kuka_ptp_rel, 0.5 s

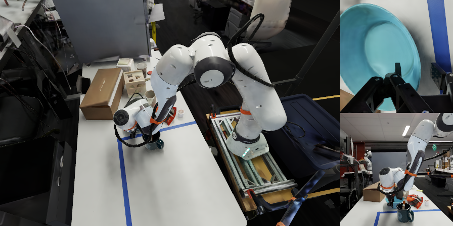R joints -8 36 -7 -112 -47 143 33, 568 -231 56, -7 -50 -86, 11 85 -51, 45. Camera 469 434 899, -11 -66 -74, -99 17 0

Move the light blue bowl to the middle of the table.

PTP_REL {A1 -0.32, A2 -0.04, A3 0.33, A4 0.12, A5 0.26, A6 -0.35, A7 -0.08}
GRIP(0.0)
